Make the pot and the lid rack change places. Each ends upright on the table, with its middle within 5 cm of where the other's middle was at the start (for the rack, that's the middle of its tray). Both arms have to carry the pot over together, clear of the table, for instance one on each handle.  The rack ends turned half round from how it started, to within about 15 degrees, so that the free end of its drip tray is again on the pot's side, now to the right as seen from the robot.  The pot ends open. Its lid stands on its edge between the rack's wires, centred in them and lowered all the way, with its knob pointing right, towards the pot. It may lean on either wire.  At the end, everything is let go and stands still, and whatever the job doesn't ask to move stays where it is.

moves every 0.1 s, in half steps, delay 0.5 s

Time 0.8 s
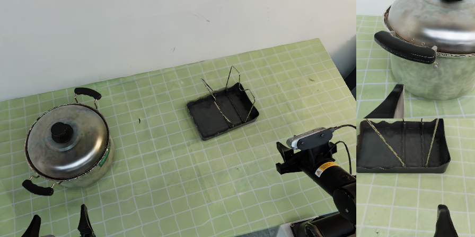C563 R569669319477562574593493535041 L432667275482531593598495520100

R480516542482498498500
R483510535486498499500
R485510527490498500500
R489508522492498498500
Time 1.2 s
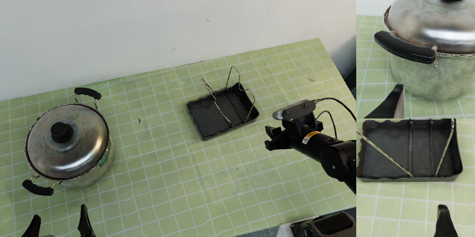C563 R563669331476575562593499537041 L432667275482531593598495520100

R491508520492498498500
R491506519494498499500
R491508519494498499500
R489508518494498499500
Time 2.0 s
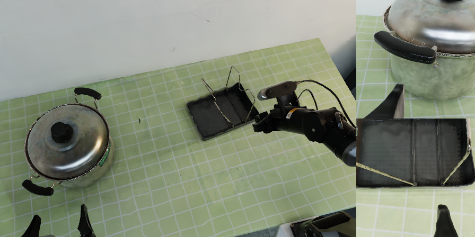C563 R559675340477584550593503538041 L432667275482531593598495520100

R495496505
R495498505
R497498503
hold
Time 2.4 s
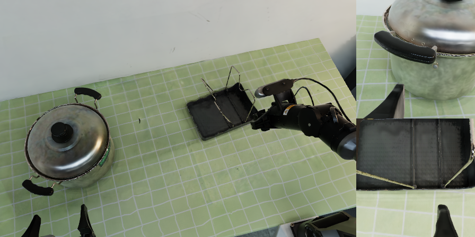C563 R558676342478585548593503538041 L432667275482531593598495520100

hold
hold
hold
R496510507494500499500
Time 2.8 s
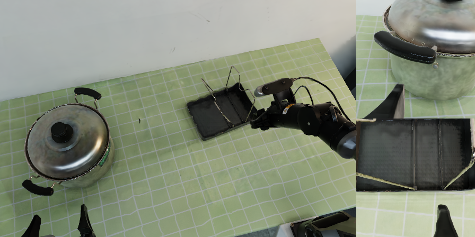C563 R558676342478585548592503538041 L432667275482531593598495520100

R492520517490500498500
R487532528485500494500
R484542533483500494500
R484542533483500494500
R486540532483500492500
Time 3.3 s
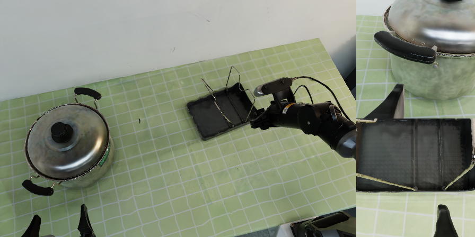C563 R557676343477585548592503538041 L432667275482531593598495520100

R490530524487500493500
R493522519491500494500
R498512510495500497460
R501506504497500497460
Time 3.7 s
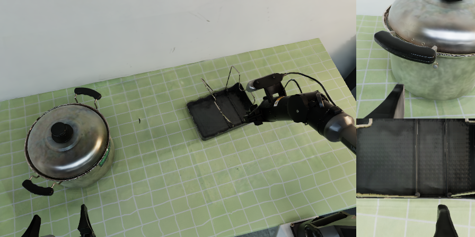C563 R555681347479589540592504539041 L432667275482531593598495520100

R502502500499500498475
R502502499500500498494
R507504498
R507504498
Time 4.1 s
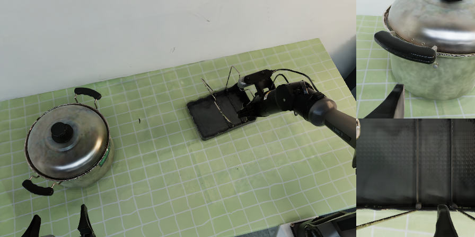C563 R552686351482592534592504539033 L432667275482531593598495520100

R504504499
R504488499
R505472497
R505460497
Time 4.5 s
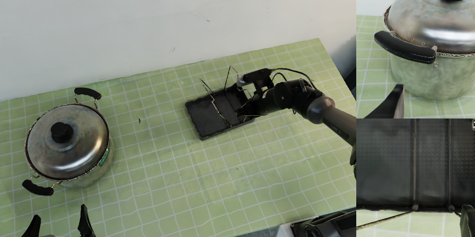C563 R552686351481593533592505538003 L432667275482531593598495520100

R504450499
R500458500
R499468504
R496474507505504505498
R494474509505504505498
R493474511505504505498
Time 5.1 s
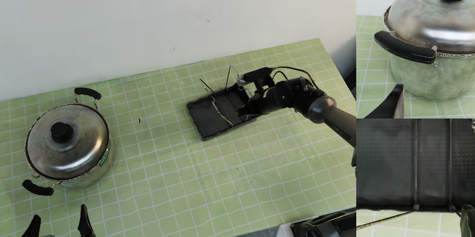C563 R553684351483593532592503539003 L432667275482531593598495520100

R495474511507504506498
R496480509505504505498
R497488505503504505498
R497494503
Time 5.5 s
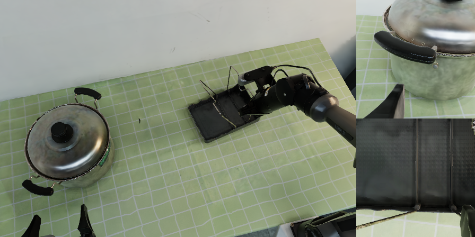C563 R553682350484594530592502540003 L432667275482531593598495520100

hold
hold
hold
hold
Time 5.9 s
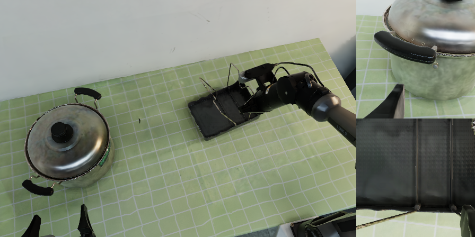C563 R553680351484593532592502540003 L432667275482531593598495520100

hold
hold
R497500497500492500498
R494500492500484502498
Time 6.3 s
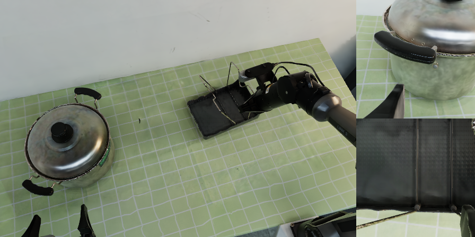C563 R553680351483593532592503539003 L432667275482531593598495520100

R488500483500472502498
R484502473500462502498
R478506462497454503498
R476512453493448502498
R472514446491446502498
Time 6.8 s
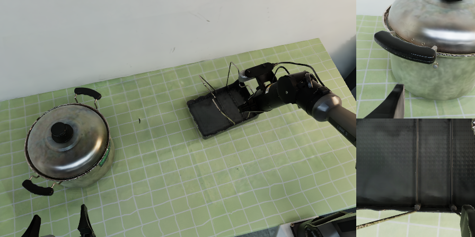C563 R552680351483593532592504539003 L432667275482531593598495520100

R468514443494446501498
R464514438494446501498
R461514433494446499498
R454514427494444499498
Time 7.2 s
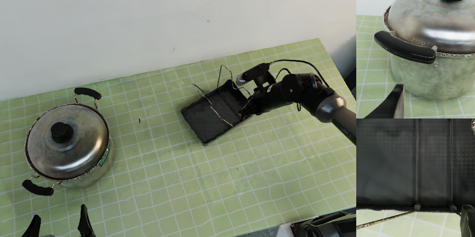C563 R549678348473592529582506557003 L432667275482531593598495520100

R451514422494444499498
R447514419492444498498
R446512415493444496498
R447514413493444496498
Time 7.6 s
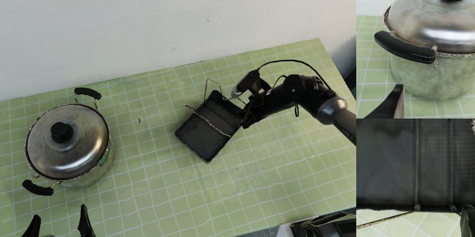C563 R544678342465591520563507577003 L432667275482531593598495520100

R447514411493444496498
R447516411492446498498
R453518415492450498498
R465518430493462496498
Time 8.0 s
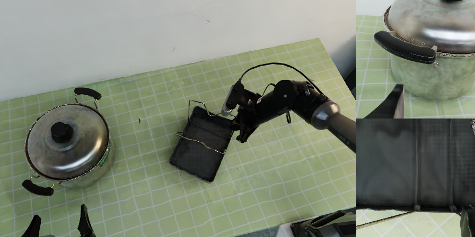C563 R535679333461591510538507592003 L432667275482531593598495520100

R474522438491468496498
R478524445491472496498
R482526448491474494498
R485522453491476494498
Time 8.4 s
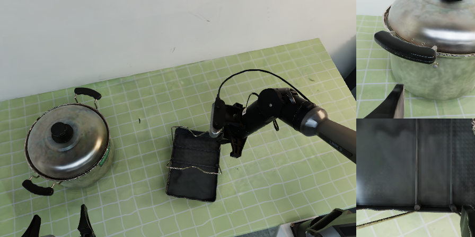C563 R526679322460592499510505599003 L432667275482531593598495520100

R489520460491480496498
R492518465491484496498
R493518468493484496498
R491516467493484496498
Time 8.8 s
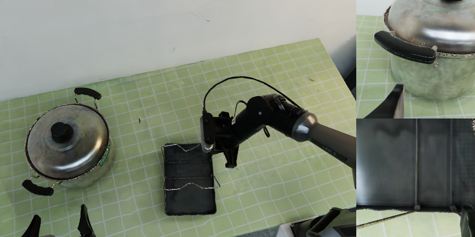C563 R520679315460592493494505600003 L432667275482531593598495520100

R491516467493484496498
R493516470493486496498
R497514477493490496498
R500512482493494496498
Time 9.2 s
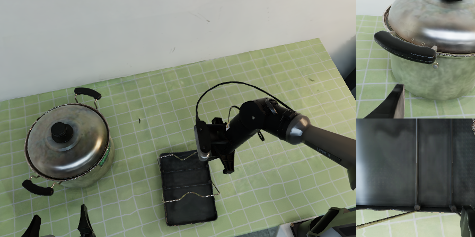C563 R518681311462592489486505599003 L432667275482531593598495520100

R502510484493494496498
R502510484493494496498
R502510484493496496498
R502510484495496497498
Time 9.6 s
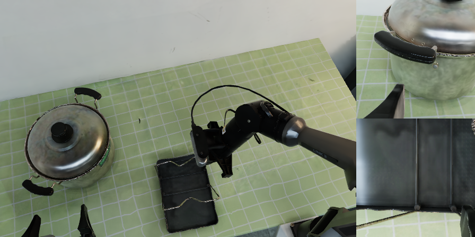C563 R516682309462592487480506598003 L432667275482531593598495520100

R503506488
R502504492
R503504495
R503504497
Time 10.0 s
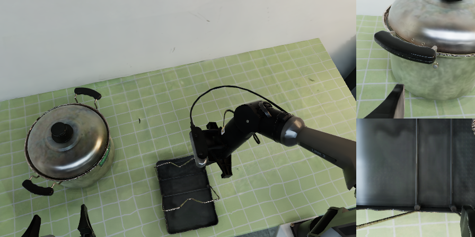C563 R516682308463592486479506598003 L432667275482531593598495520100

R502502499
R502502499
hold
hold
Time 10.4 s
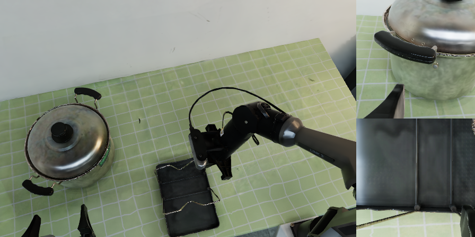C563 R516683307464592484478508597003 L432667275482531593598495520100

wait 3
R500510500
R500518500
R500520502
R497520503
R496514507
R496510509
R496506507502502500538
R496506507502502500538
R498506508504502501528
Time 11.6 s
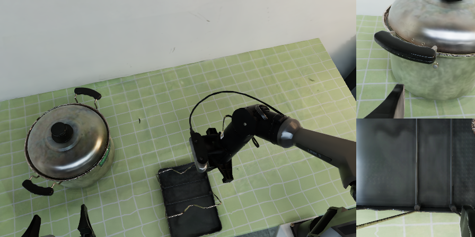C563 R517685305465592482477511597003 L432667275482531593598495520100

R498504510504502501508
R498504508
R499504506
R501504504
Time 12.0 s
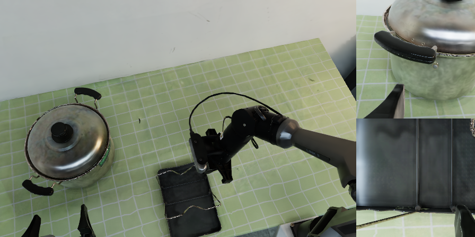C563 R517686305465592481477511597022 L432667275482531593598495520100

R513492505499500504500
R525478508498500510500
R539458518495502519500 L496496499497496495460
R546438523493504527500 L494494501494492490460
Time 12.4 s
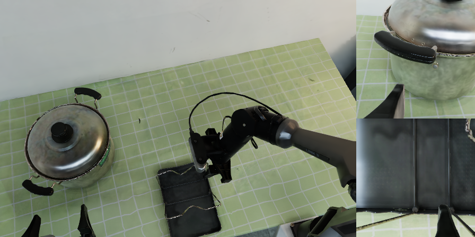C563 R516686306464592483478510597039 L432667275482531593598495520100

R534432537489510528500 L487488501488486481460
R519432548487516528500 L485484503484480473476
R506450536491512520500 L489486502489486479488
R485458544492516517500 L491490502489486479500
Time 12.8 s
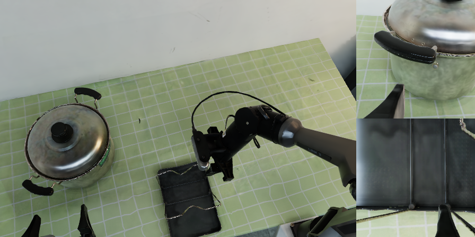C563 R518686307461591483478509597039 L432667275482531593598495520093

R470464555488520516500 L491492504487486476500
R463466559487524513500 L491490504485484476500
R456466562484526515500 L488488505488482474500
R451468560482528514500 L490490506488482474500
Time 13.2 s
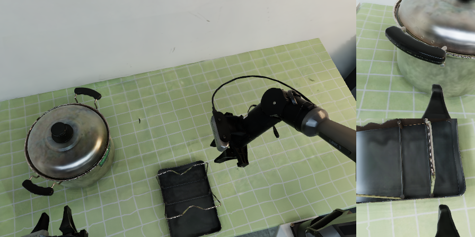C563 R523677314448583483485511598039 L430666275478538590595489528044

R446468561482528516500 L490492506488482474500
R440470560482526516500 L490492508488482474500
R433470558482526516500 L492494508488482472500
R429470557483526519500 L492494508488482472500
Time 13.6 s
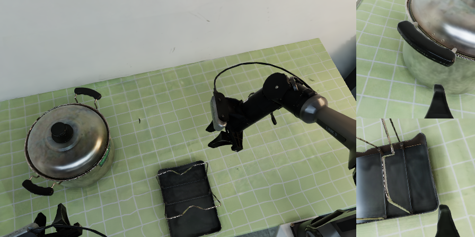C563 R519672323440578485494514599039 L428664275475547585591481537043

R447476539488518514500 L494496507491488479500
R443478534488516514500 L492496506490488481500
R432478533487518513500 L490496506490486481500
R419476538484520517500 L490494508489484477500
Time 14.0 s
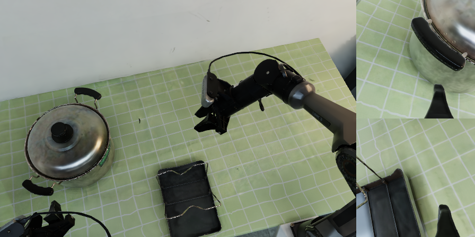C563 R510669333432572488508524597039 L425663276474556578584473548043

R437480530487516513500 L492496506493488480500
R436480528487518513500 L494496509493488480500
R428480526486518515500 L493496511493488478500
R415478529483520519500 L493496513492486475500
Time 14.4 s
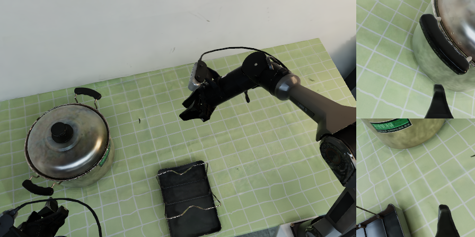C563 R502667339427567490516531594039 L424663277475563574577467555043

R435480521488516514500 L494496509494490480500
R434480519486516515500 L494496509493488480500
R427480522484518517500 L493496511492488475500
R416478523481520518500 L489496512492486473500
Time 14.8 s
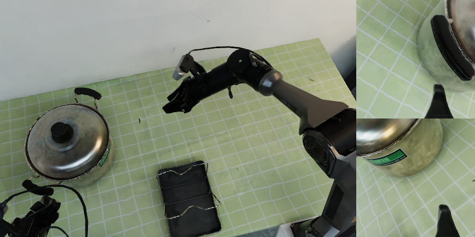C563 R490667345422561492523542588039 L422662278476569568568462563043

R412478524479524520500 L487496513493482470500
R418478524479524520500 L488496514493484470500
R427478522479522518500 L491494512492486471500
R440478520482520516500 L491496512494488474500
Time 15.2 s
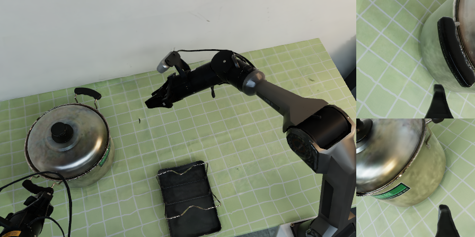C563 R478666348417555494528551581039 L420662279479575563559458569043

R452478519484518515500 L493496511495488476500
R461478517488516514500 L494496509497490479500
R469478517491514512500 L496496509498492481500
R474478514493510511500 L498496508497494485500
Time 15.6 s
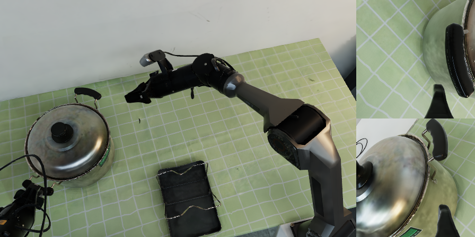C563 R465666351412548499533563570039 L417661280484580557545454576043

R481478510496506507500 L501498506498496489500
R484478508496506507500 L499498506500496490500
R484480508496506507500 L499498506498496489500
R481480510496508507500 L498496508499496487500
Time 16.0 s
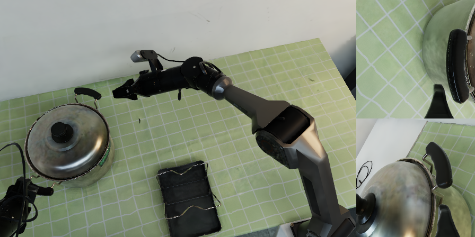C563 R457666354410543504536571561039 L415661281490583554535452581043

R479480509496508509500 L498496508499496487500
R484478506498506508500 L501496506500496490500
R491478504501502506500 L501498504500498492500
R495478503 L503498505
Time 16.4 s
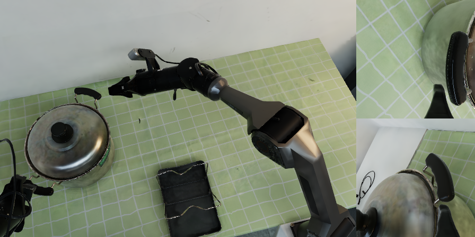C563 R454666356409541506537574556039 L414661282492584553530451582043

R496478501 L503498505
R496478501 L503498505
R498480501 L503498503
R498484500 L503498503
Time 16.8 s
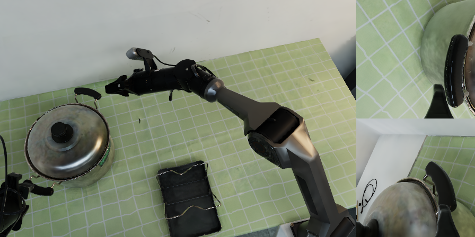C563 R452666357408539509538576553039 L414661282495585552527451583043

R498490500
R500492500
R500492500
R500496500
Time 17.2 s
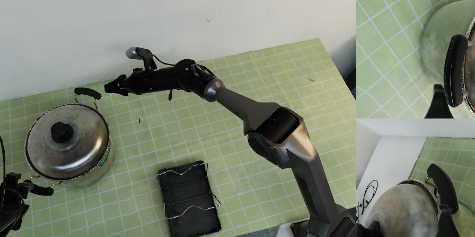C563 R452666357408539509537576553039 L414661282495585552526451583043

hold
hold
R488504497 L499510504
R477510492 L498522510
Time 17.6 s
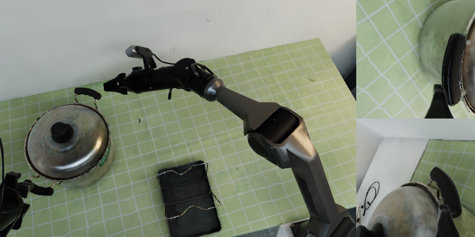C563 R452664358408537510537576553039 L414660283497585552525450583043

R458522488 L496538516
R444538485 L494548523501498502500
R442544484 L496548526
R447546487 L496544524
R461538493 L497534520
R472530497 L498528516
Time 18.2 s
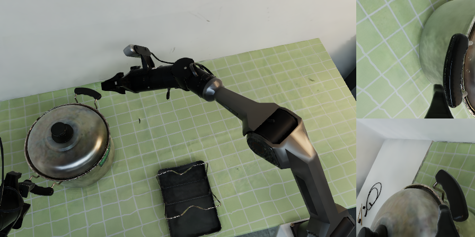C563 R449663357407536510535576554039 L414662283497585552525450583043

R485522501499500498461 L498516510501500502460
R495516503500500498461 L499510506501500502460
R500512502500500498475 L500506502501500502472
R498510500500500498480 L500506502501500502475
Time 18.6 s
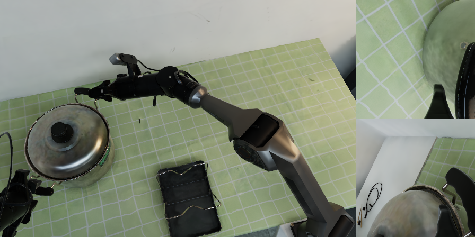C563 R440668354407536509535577553039 L414670287497586551524451584043

R500510500500500498480 L500506502501500502475
R500508500500500498480 L500506502500500502475
R500500500 L500496500
R500490500 L500486500
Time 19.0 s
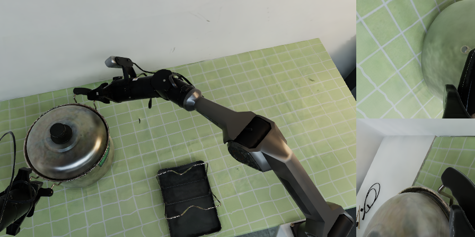C563 R438670354407536509535577553021 L414672288497585552523450584025

R500474498 L500470500
R500460498 L500456500
R500452498 L500450500
R500446500 L498446501
R500450502505500503490 L495452503505502505490
R500458502505500503490 L495460503506502508490
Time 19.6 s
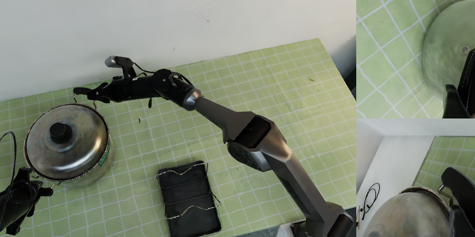C563 R438670354408537509536577553021 L414672288497586552523450584025

R500462502507500504490 L495468503506502508490
R500466502507500504490 L495470503506502508490
R500468502505500505490 L495470503506502508490
R500468502505500505490 L495470503506502508490
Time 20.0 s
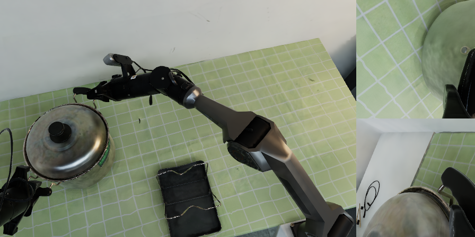C563 R438668354409540507538577551021 L414669288499587549522452585025

R500472502505500503490 L495474503505502505490
R500480502 L495480505
R500488502 L497490503
R500496500 L498496501
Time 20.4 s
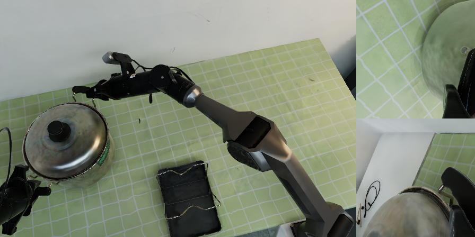C563 R438667354409540507538577551021 L414668288499587550522452585025

hold
hold
hold
R519502507502502500490 L512500509
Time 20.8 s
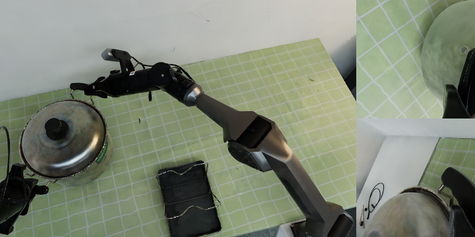C563 R438664354408538508536577552021 L414665288497586551523451584025

R536504511502504500490 L527498517500504500490
R561504519502506500490 L547498528500506500490
R574504524502508500490 L558498532501506502490
R567504522502506500490 L550498531501506502490
R569504523502506500490 L550500531501506502490
R572506524502508500490 L554500532501506502490
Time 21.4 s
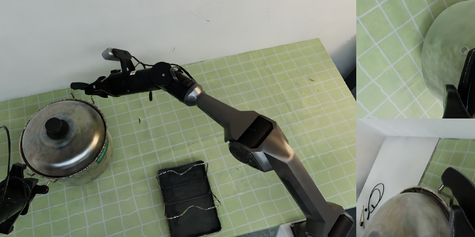C563 R439663354408538509537577552021 L415664288498586551524451584025

R582508526500510500490 L560500535501508502490
R585508524500510500490 L561500539502508500490
R587508525500510502490 L562502542502510500490
R587510525500510502490 L562502542502510500490
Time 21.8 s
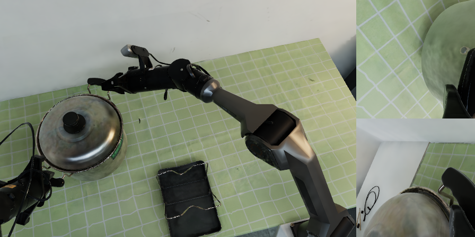C563 R450663358408538512539577551021 L423664293500586551527451583025

R589510525500510502490 L564502542501510502490
R590510526500510500490 L564502540501508502490
R590508526500510500490 L564500540501508502490
R591508524500512500490 L564500542502510500490
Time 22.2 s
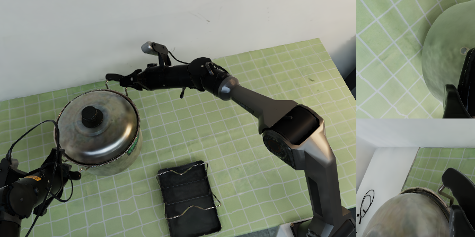C563 R463663361409538517541576550021 L433664297502586551532451581025

R593508524500512500490 L564502542502510500490
R591510524500512500490 L564502542504510501490
R591510524500512500490 L566502543504510501490
R593510522500512502490 L566502543504510501490
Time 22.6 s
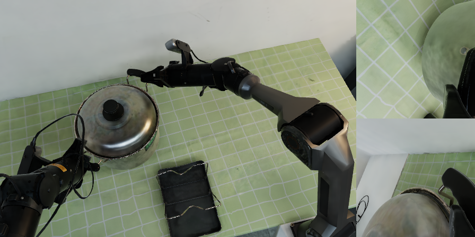C563 R477663365410538522544576547021 L444664303505586550536452580025

R593510522500512502490 L566500543503510503490
R594508520500512502490 L566500541503510503490
R594508520500512500490 L566500541504510501490
R594508519500512500490 L566500541504510501490
